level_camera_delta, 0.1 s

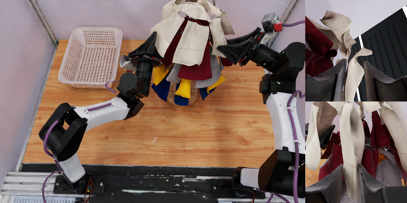R 212 555 521, -82 -14 56, 55 12 83, 25. L -1 564 566, 16 -39 91, -68 -71 -19, 30. Camera 962, -2 87 50, 100 2 0

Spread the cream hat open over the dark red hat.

R500500500500500500475 L498503499500500500501
